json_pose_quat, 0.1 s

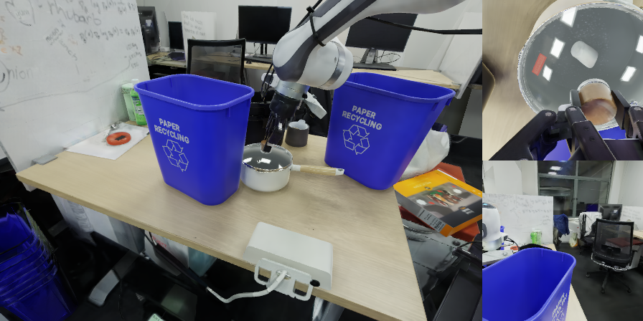R 705 39 124, 17 21 -96, -77 64 0, 36. Camera 266 505 469, 65 -54 -54, -62 -78 3
{"arm": {"position": [0.705, 0.039, 0.124], "rotation": [0.122, -0.422, 0.897, 0.058], "gripper": 0.036}}

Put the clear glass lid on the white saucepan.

{"arm": {"position": [0.705, 0.040, 0.121], "rotation": [0.127, -0.421, 0.897, 0.051], "gripper": 0.000}}
